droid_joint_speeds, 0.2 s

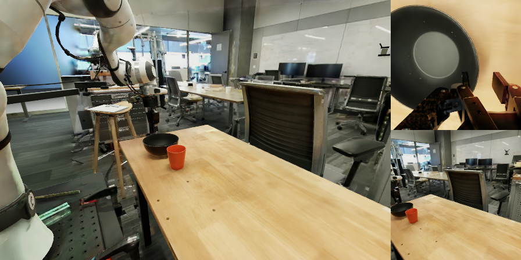R joints 31 37 18 -96 -23 121 59, 461 436 92, 0 -22 -97, -1 97 -22, 32. Camera 186 -418 395, 49 80 -33, 85 -52 0

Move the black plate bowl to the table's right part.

[-0.01, 0.11, -0.02, -0.05, -0.07, 0.14, 0.04, 0.61]
